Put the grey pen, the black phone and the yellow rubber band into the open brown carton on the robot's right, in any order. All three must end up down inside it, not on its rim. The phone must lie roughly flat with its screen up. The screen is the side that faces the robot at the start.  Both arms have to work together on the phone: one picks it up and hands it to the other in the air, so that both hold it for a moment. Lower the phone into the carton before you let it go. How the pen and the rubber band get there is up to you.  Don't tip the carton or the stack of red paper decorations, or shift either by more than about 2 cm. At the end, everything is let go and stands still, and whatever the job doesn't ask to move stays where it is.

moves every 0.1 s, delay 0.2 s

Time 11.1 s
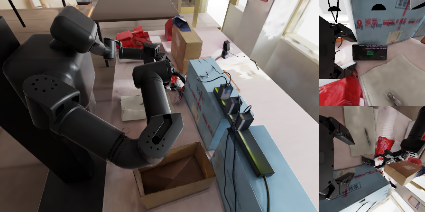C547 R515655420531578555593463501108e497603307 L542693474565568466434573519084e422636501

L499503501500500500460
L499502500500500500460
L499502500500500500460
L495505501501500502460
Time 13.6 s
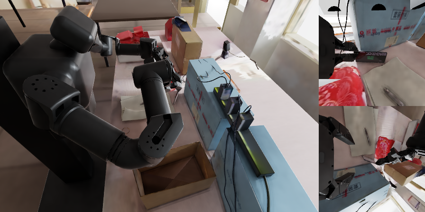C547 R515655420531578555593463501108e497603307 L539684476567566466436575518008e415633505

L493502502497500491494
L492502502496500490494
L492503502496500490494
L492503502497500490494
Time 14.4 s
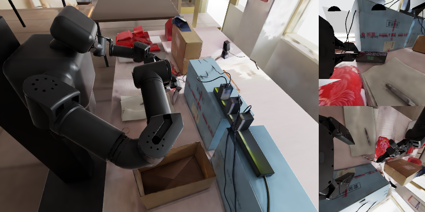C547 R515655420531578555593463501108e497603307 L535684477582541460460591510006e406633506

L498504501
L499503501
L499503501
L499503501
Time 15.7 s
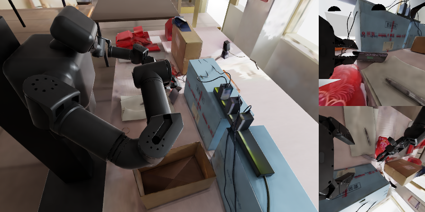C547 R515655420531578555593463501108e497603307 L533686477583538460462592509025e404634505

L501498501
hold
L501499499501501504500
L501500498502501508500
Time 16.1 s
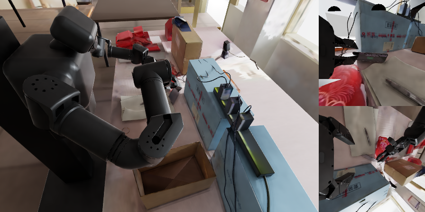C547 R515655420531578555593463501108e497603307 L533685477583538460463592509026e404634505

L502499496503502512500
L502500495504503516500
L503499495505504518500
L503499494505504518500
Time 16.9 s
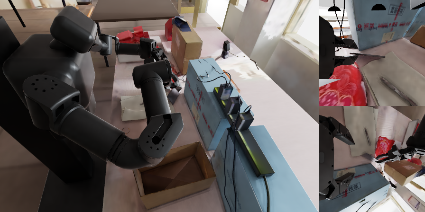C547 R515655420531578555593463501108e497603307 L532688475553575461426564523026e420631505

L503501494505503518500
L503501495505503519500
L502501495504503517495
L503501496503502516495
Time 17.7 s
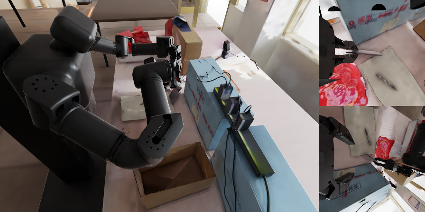C547 R515655420531578555593463501108e497603307 L533689471516593467409527533008e444629496

L496504502501500501494
L497504502501500502494
L495496502
L493489503
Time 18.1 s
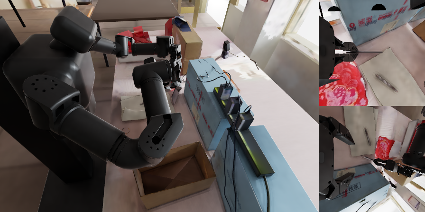C547 R515655420531578555593463501108e497603307 L533689471516593467409527533008e444629496

L492478503
L494467501
L498476501e493490511
L502490499e497493507
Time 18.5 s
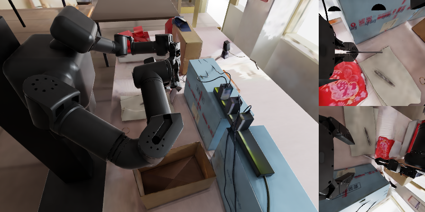C547 R515655420531578555593463501108e497603307 L529682473513594469408523533008e442628498

L502498499
L503496498
L503496498
L503496498
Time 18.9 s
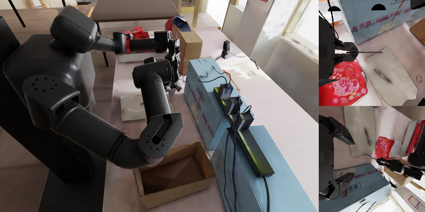C547 R515655420531578555593463501108e497603307 L529681473513594469409524533008e441626500

L502497499
L501498500
L501498500
hold
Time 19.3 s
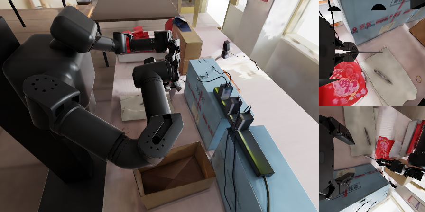C547 R515655420531578555593463501108e497603307 L529680473514594468409525533008e441626500

hold
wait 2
R500500501500500499500e500499500
R503500503500499495500e502496501
R504500505500497489500e503491503
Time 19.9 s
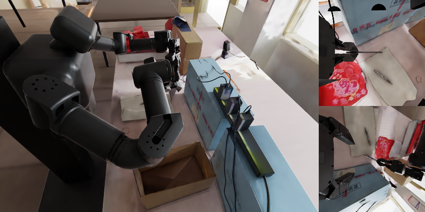C547 R516655420532577555592461501108e497602307 L530680473514594468409525533008e441626500

R505499507500496484500e504486504
R503498507500495481500e505482505
R501496507500493479500e505479506
R497495506501492478500e505477505
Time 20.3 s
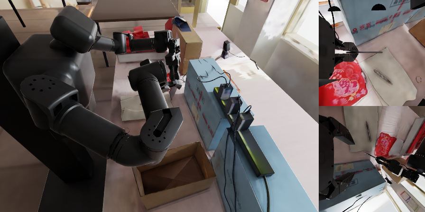C547 R519653422544569557582443504108e498598308 L530680473514594468409525533008e441626500

R494494504502491478500e504475504
R489495500502490480500e503473503
R485494495502490481500e501473502
R483494491503491484500e500474501
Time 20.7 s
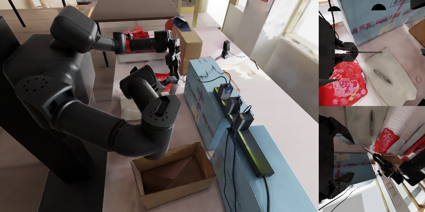C547 R517650425556550566560421510108e500588309 L530680473514594468409525533008e441626500

R482495489503491487500e499475500
R485495487502492489500e498478499
R487496487502494492500e498482499
R489497489502496495500e498487499
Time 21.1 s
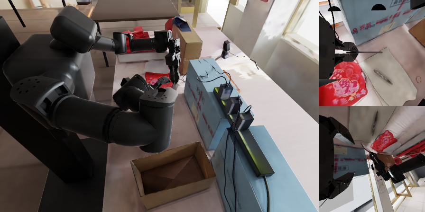C547 R510646421556534576540409511108e499579309 L530680473514594468409525533008e441626500

R493498493501498497500e499492500
R497499497e500496501
hold
hold
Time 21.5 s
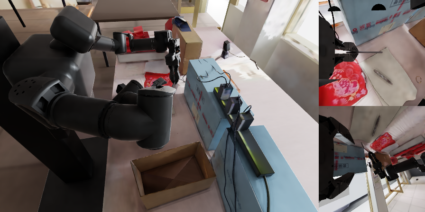C547 R508645419555530578536407511108e499575309 L530680473514594468409525533008e440626501

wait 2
L488495501498496500494
L475490502496492501494
L467489504495491502494
L465490501495491502494
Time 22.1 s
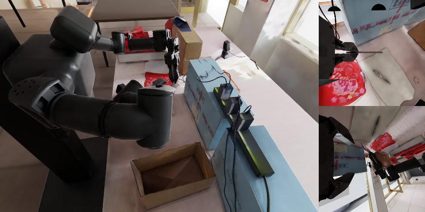C547 R508645419555530578536407511108e499575309 L525677473516593466407525526008e435625504

L465489503496491502494e457480523
L477495501498495501494e474484515
L477495502498495502494
L470491499495491503494
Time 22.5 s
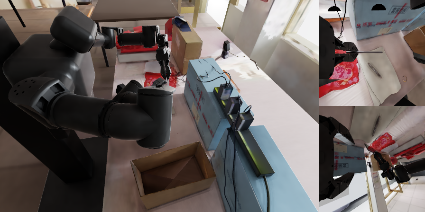C547 R508645419555530578536407511108e499575309 L512672474518591462404525513008e418618513

L469489503497491503494
L469488499497491505494
L468486496497489507494
L474484493499490510494
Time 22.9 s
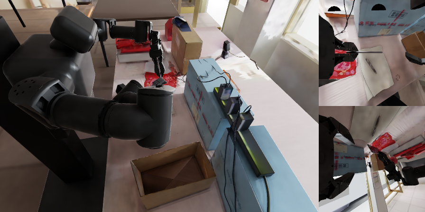C547 R508645419555530578536407511108e499575309 L501665474520588458402521496008e409604518

L480486490501492512494
L492484481500493513494
L502479478501494514494
L513475465498494514494
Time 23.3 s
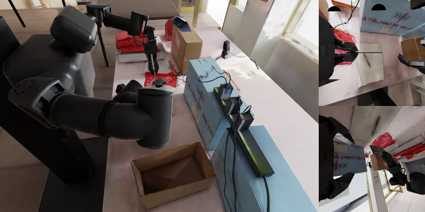C547 R508645419555530578536407511108e499575309 L493661473509592463401504486008e410599518

L518474470502496514494
L517479470502496516494
L516480471502496517494e558463490
L512481475503496515494
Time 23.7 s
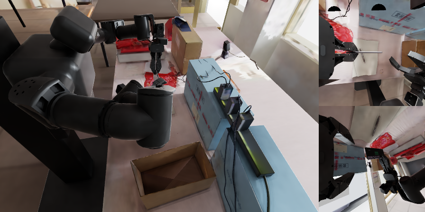C547 R508645419555530578536407511108e499575309 L498652459491592462404481478008e429611512

L511483478504496512494
L506491486503498507494
L502495488502499504494
L499495483501498504494e512485494
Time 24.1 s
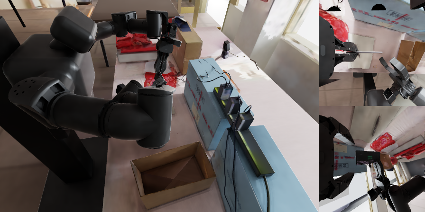C547 R508645419555530578536407511108e499575309 L501645449477591464410466473008e446599508

L498495481501499503494e513485493
L500497492
L499499493
L498499491
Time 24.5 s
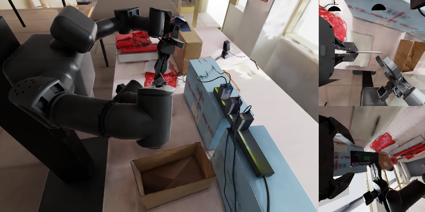C547 R508645419555530578536407511108e499575309 L501643444474590465411463471008e451595506

L497499490e503489498
L498498492e502486499
L500498495
L499499494
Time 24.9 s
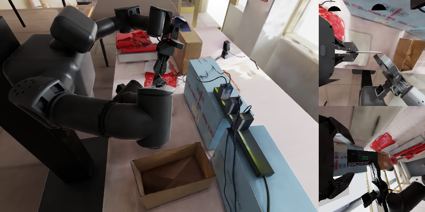C547 R508645419555530578536407511108e499575309 L500642440474590464412463471008e452593505

L498500493
L499500494e502490499
L499500496e500490500
L502499501
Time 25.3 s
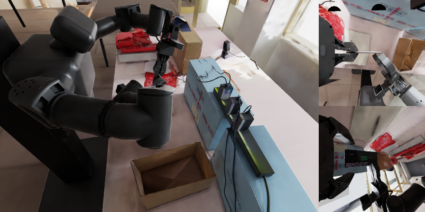C547 R508645419555530578536407511108e499575309 L499642437474590465412463472008e453590504

hold
hold
hold
hold
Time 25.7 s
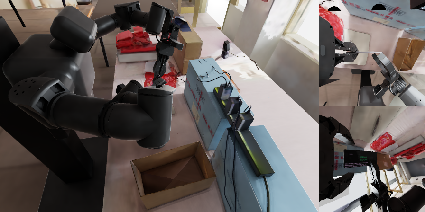C547 R508645419555530578536407511108e499575309 L499642437474590465412463471008e453588504

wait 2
R500500500500500500460
R500500500500500500460
R500500500500500500460
R500500500500500500460
R500500500500500500460
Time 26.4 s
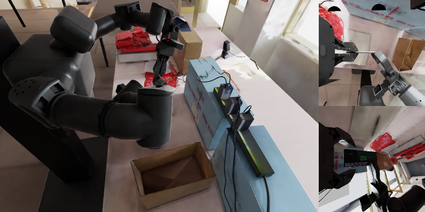C547 R508645419555531578536407511072e499575309 L499642437474590465412463471008e453588504

R500500501500500500460
R500500500500500500460
R500500500500499500460
hold
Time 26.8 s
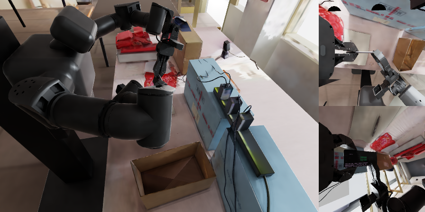C547 R508646419555531578536407511070e499575309 L499642437474590465412463471008e453588504

hold
hold
hold
L500500500500500500538
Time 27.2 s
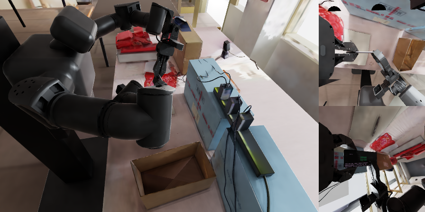C547 R508645419554531578536407511070e499575309 L499642437474590465412463471008e453588504

L500500500500500500538
L500501500500500500532
R501498501 L500501500500500500514
hold
hold
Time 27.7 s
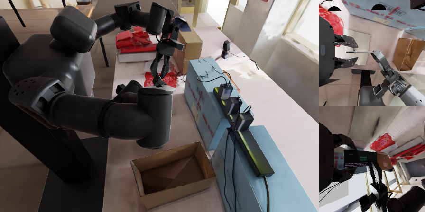C547 R507646419554531578536407512070e499575309 L499642437474590465412463471043e453588504

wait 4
L502492503
L504485506
L508477511500501499500
L509474513e496474501
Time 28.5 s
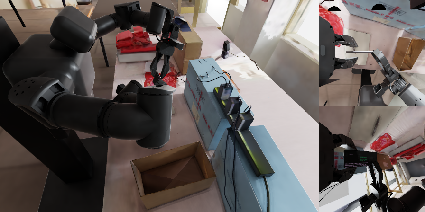C547 R508646419554531578536407512070e499574309 L500639438473590465412463472043e453586504

L507482515500505497500e492476503
L505491518500510495500
L499500518499514496500
L498504517498515496500
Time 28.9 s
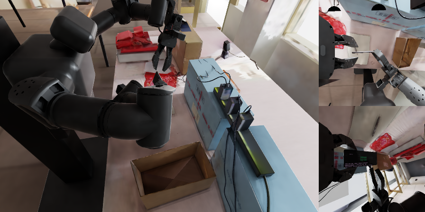C547 R508646419554531578536407512070e499574309 L502632443473590466408466481043e451580505

L497505517498516496500e489496507
L497506517498516496500e490494506
L498505518499516495500
L498505518499516495500
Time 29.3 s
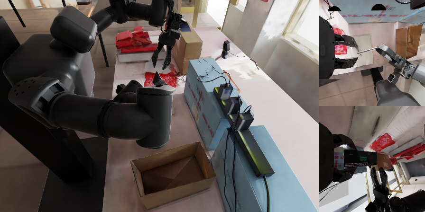C547 R508646419554531578536407512070e499574309 L501634449472591470404472505043e447580508

L497505516499515496500
L497505513499512497500
L498504511499509498500e495495502
L499503507499505499500e497491501
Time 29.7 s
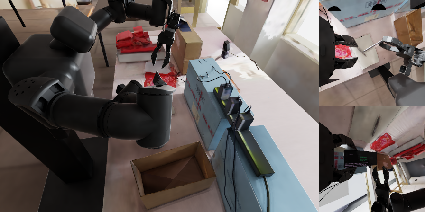C547 R508646419554531578536407512070e499574309 L500636455472592475407479529043e444580509

L500502508500504498500
L499502508500506498500
L499502509500507498500
L499502508499507498500
